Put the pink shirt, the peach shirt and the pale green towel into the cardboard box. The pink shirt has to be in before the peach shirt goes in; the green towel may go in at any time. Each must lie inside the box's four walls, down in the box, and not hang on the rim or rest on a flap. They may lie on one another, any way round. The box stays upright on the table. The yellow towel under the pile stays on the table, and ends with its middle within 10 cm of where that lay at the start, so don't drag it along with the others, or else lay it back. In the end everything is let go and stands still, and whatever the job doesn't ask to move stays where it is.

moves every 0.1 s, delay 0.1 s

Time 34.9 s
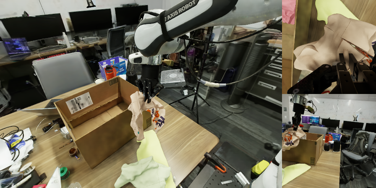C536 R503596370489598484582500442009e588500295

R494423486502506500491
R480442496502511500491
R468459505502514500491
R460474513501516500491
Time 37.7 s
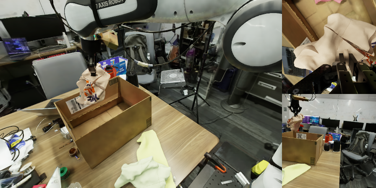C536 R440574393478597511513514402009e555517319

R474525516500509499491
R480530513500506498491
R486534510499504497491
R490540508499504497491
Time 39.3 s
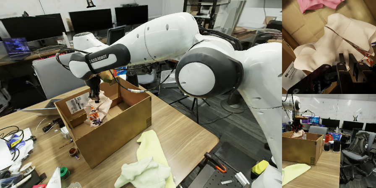C536 R434618397492600504506505400009e540537329

R494534506
R493537506500501498491
R493539506500501498491
R493544506499501497491
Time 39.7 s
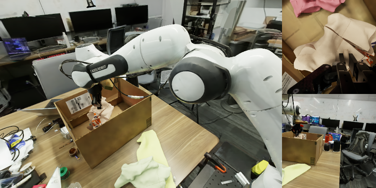C536 R434629397495600502507502400009e537542330

R493535506
R494537507
R495539508500501498491
R496542508
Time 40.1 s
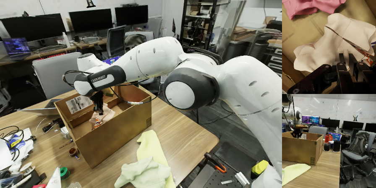C536 R434641397498600499506500400009e534549332

R497545510
R498543510
R498539509
R498532509501501500491
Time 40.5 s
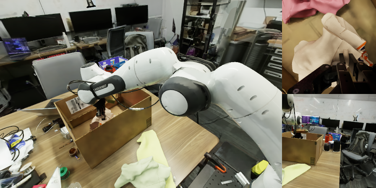C536 R435653398500600499506499400009e532555334

R497521508
R498519507
R498519505
R498520504
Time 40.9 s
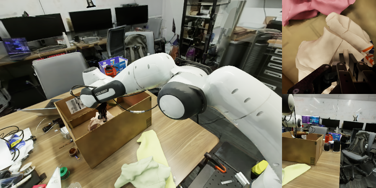C536 R436658399500600499505499400009e531559335

R498519504
R497518505
R498517506
R498516506
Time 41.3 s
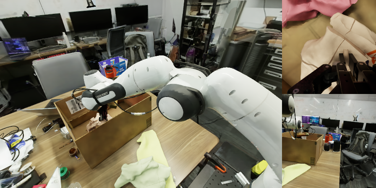C536 R436662399501600499505499400009e531561335

R498514506
R498511506501500501537
R498508506501500501537
R498506506501500501536
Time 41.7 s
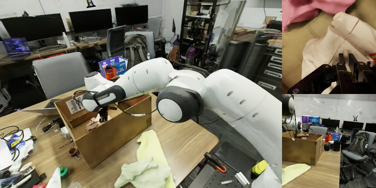C536 R436664399501600499505499400014e531562335

R498505506501500501528
R498505506501500501519
R499505505500500501511
R499504504
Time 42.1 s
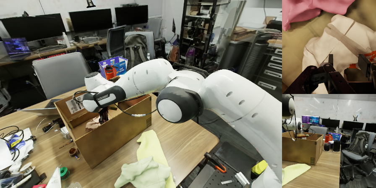C536 R436665400500600500505500400045e531563335

R499502502
hold
hold
R499499498
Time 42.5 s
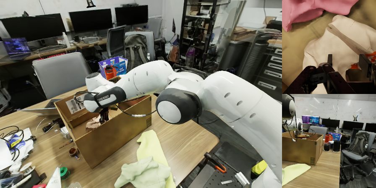C536 R436666401500600500505500400046e531564336

R500499498
hold
hold
hold
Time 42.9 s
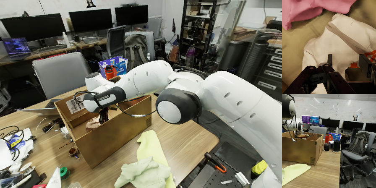C536 R435666401499600500505500400046e531564336

hold
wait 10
R502483498
R503466496
R505444494
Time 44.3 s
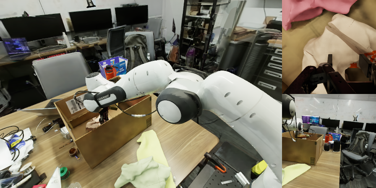C536 R435665401499600499505499400046e531563336

R508427492
R510417490
R512415488
R515417486
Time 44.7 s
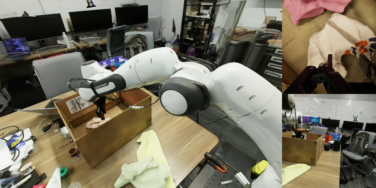C536 R435646400499600500506500400046e533554334

R517421484
R524429475
R530434467499502499500
R536451460499503499500
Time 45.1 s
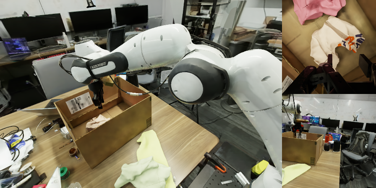C536 R438623397499600501507501400046e538540330

R540465456499504499500
R542477454499505500500
R533487465499505501500
R532494465500505502500
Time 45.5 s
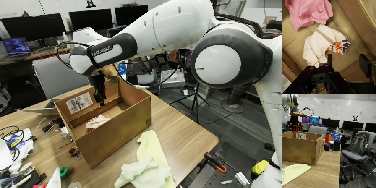C536 R447611387501600500508500400046e546526324

R533497463500505502500
R535499459499505502500
R529498466499505503500
R530497465500506503500
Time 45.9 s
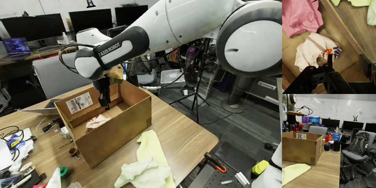C536 R455611378502600500507500400046e554517318

R531496464500506503500
R534497460500506503500
R527497467500506503500
R528496466500506503500
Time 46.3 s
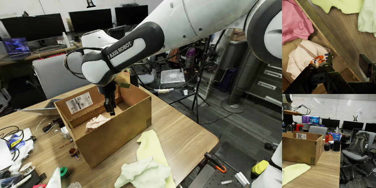C536 R463611369503600500507499400046e561511312

R529496464500506504500
R532497461500506504500
R526497468500506504500
R528496467500506504505
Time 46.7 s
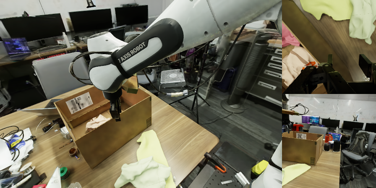C536 R470611360503600499506499400046e568506306

R529496465500506504505
R532497462500506504500
R525496469501506504500
R526499468501506504500
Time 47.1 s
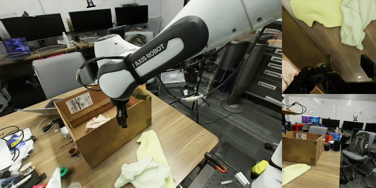C536 R478612351503600499505499400052e575502299

R527503467501506504500
R530507463500506504500
R523505471500506504500
R519514475500506504500
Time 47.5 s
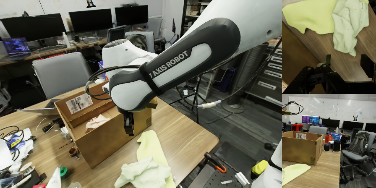C536 R486614342503600500504500400052e582500293

R516523479500506504500
R515534479500506504500
R511527484500506504500
R507530488500506503500
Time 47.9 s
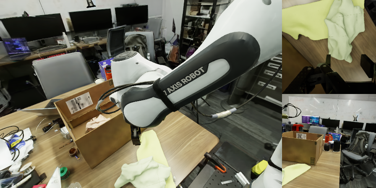C536 R491621336503600500504500400052e585500291

R503531492500505504500
R500534494500505503500
R499534495499505503500
R497531496499505502500
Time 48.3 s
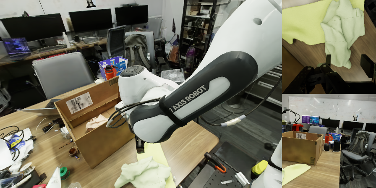C536 R494630333502600500503500400052e584500291

R496525498500505502500
R495520499500505502500
R495516500501505502500
R496513501501505502500
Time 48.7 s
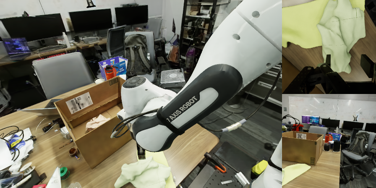C536 R495638332502600499503499400052e579501294

R496511501501505502500
R496511501501505502500
R497510501501505502500
R497509501501504502500
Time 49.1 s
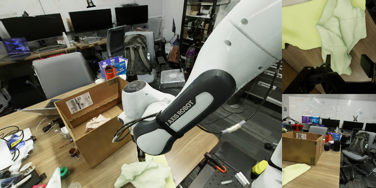C536 R495641332502600499502499400052e577501296

R497507502501504502500
R496504502501504502500
R496502503501504502500
R496501503502504502500
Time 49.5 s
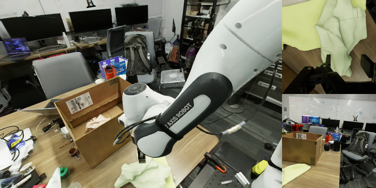C536 R495643331502600498502498400052e576502297

R496500503502504502500
R496500503501504502500
R497501502501504502500
R499501501
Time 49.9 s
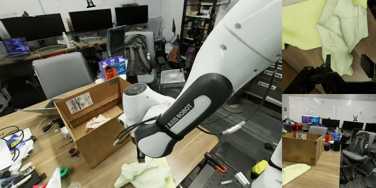C536 R494643332500600500500500400052e576502297

hold
hold
hold
hold
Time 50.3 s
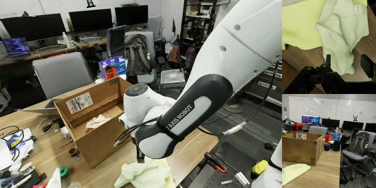C536 R494643332499600500498500400052e576502297

hold
R505511500500495500500
R509522499500491500500
R514536498500487500500
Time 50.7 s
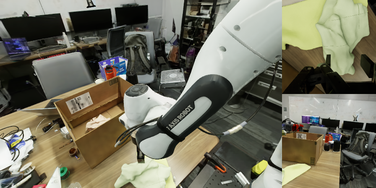C536 R494644332499600500499500400052e575502297

R517544498499484499500
R515539499499485499500
R511539500499488499500
R508539502499489500500
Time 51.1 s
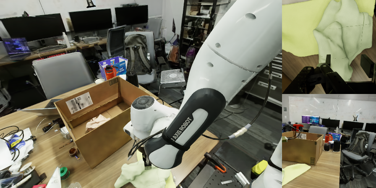C536 R499655331500600501510501401052e570504301

R504537502499492500500
R502537502499494500500
R500530503499496500500
R498524503
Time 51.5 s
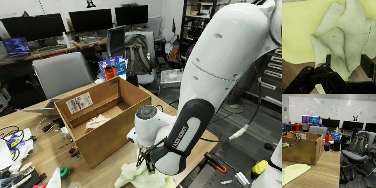C536 R501665331500600500516500401052e564508307

R496515503
R494508503
R494503503500499500460
R494501503500499500460
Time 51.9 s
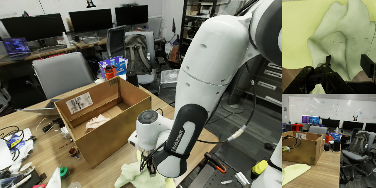C536 R502670330500600500517500402050e560510309

R495500504500499500460
R496500504500499500461
R497501503500499500470
R499501502500499500476
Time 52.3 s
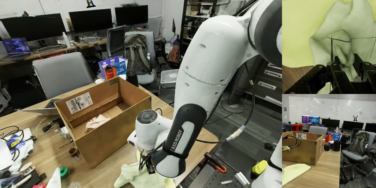C536 R501670331499600500518500402024e559510310

R500501501500499500477
R500500501500499500477
hold
hold
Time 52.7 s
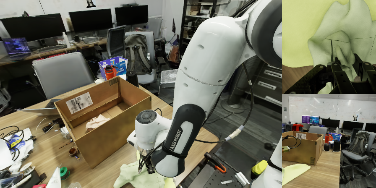C536 R500670331499600500518500402023e559511310

hold
hold
R501491500
R501483500
R501468500
